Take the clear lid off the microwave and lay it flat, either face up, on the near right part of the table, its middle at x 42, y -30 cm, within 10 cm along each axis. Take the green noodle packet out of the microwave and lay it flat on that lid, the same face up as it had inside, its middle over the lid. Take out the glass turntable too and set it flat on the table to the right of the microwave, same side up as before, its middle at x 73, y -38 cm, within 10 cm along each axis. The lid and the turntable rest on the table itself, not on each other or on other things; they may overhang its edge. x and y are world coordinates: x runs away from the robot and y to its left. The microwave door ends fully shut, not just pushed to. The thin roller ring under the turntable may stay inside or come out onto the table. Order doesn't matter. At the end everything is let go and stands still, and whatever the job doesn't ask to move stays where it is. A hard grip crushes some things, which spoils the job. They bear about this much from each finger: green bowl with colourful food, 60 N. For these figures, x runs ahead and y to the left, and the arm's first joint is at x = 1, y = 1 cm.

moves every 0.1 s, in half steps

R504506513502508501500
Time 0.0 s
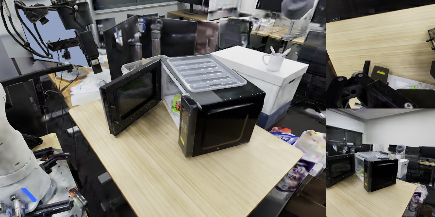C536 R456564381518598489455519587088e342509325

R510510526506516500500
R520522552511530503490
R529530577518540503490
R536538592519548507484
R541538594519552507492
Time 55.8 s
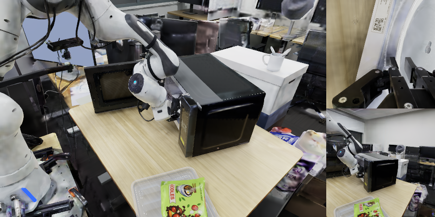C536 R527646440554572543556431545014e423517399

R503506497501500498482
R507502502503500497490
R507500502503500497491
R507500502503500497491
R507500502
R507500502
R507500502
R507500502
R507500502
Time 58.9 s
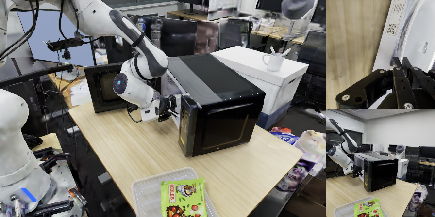C536 R516642435557570543554429545008e414511397

R460494493
R467496493
R479496494
R494498495
R503500497
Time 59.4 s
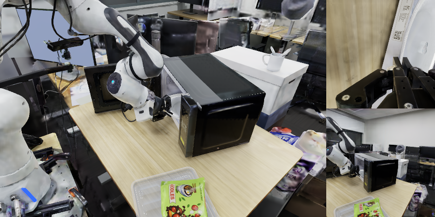C536 R510641434555571544556430544008e412508395

R511498501
R513500500
R513500500
R513500500
R513500500
R513500500
R513500500
R511500503
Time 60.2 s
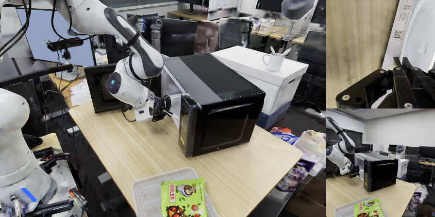C536 R511641434555571544555430544008e412508395

R511500503
R509500503
R509502502
R505504503
R502504501
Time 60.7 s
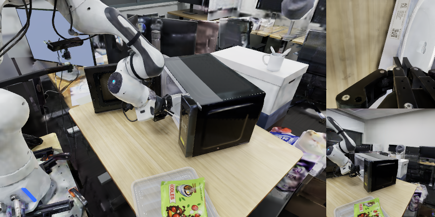C536 R512641434555570544555429544008e412508395

R500506500
R498506501
R496506499
R496506499
R496504499
R491504498
R487506498
R482506495
R477508494
R477508494
R478506496e485498505
R480506496e485498505
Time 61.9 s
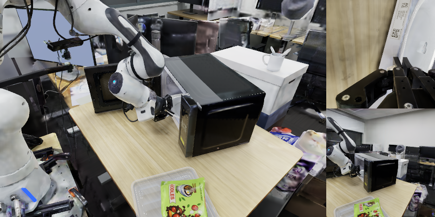C536 R512641434555571544555429545008e412509395

R480506496
R480506496
R480506496
R480506496
R484506496
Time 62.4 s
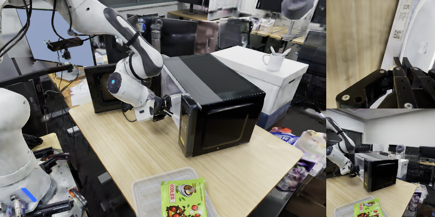C536 R511641434555571544555429545008e411509396

R489504497
R493504496
R494504495
R495504497
R495504497
R495504497
R495504497
R495504497
R495504497
R495504497
R495504497
R495504497500500500517
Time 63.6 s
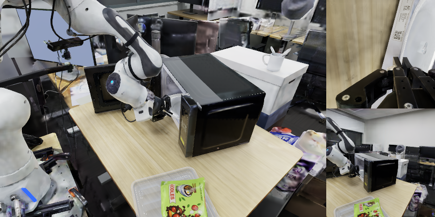C536 R510641434555571544555429544008e410508396

R495504497500500500517
R495504497500500500517
R498500501500500500508
R506494505
R506494505
R506494505
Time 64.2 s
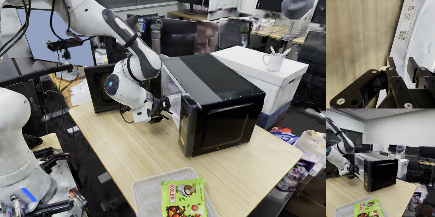C536 R509643433555571544556430544025e410508396

R506494505
R506494505
R506494505
R506494505
R512494505505496494508
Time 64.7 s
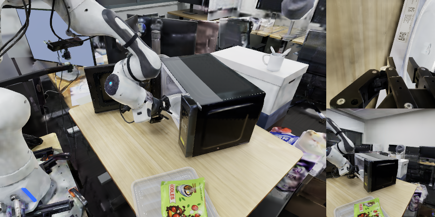C536 R509643434555571544555430545025e410508396

R518496503509492489508
R521496500518486478508
R520502492527480471500
R513510481530478468500
R505514475532476467500
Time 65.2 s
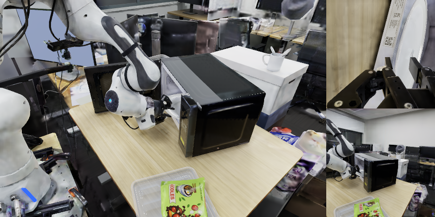C536 R512641437558554561538416538033e412509396

R510518484532482467500
R517520495532486467500
R517520501525494478500
R514522504515496487500
R507520504507498496500e525526513
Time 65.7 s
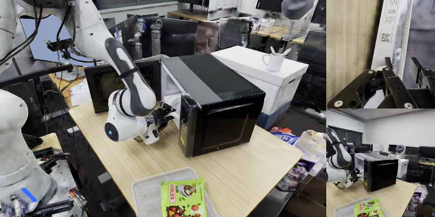C536 R514642437561532572520405525033e418516401

R506512505e518512503
R507508502
R506504498
R504504499501500502468
R504504499501500502468
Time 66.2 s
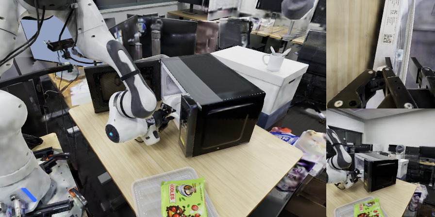C536 R514643437561532572520405525025e419517402

R504504499501500502468
R508500500502500499482
R508500500502500499484
R508500500502500499484
R508500500500498500484
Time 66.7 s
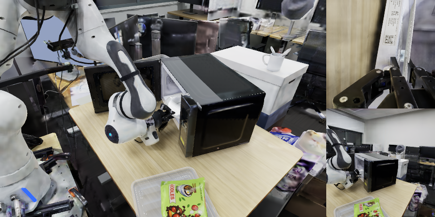C536 R513643437561532573520405524016e420517401

R508500500
R508500500
R508500500
R508500500
R506488500503498497490
R506476498508498493490
R503458495513498488490
R500438494518500484490e515472458
R500440494517500487490e512470457
R499442496513502488490
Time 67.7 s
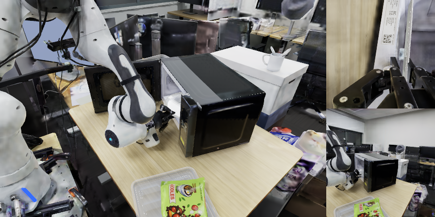C536 R513643436561527575517404521016e422518401

R499444496510502491490
R498444499508502491490
R498444499508502493490
R498444499508502493490
R498444499508502493490
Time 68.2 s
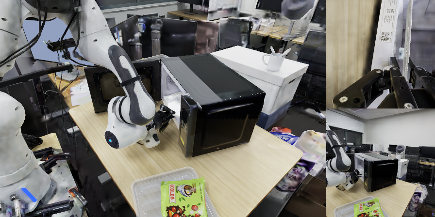C536 R514641435562525574515403520016e423517399

R495450504509502495490
R490462507508500498490
R483480512
R483496512
R486506510
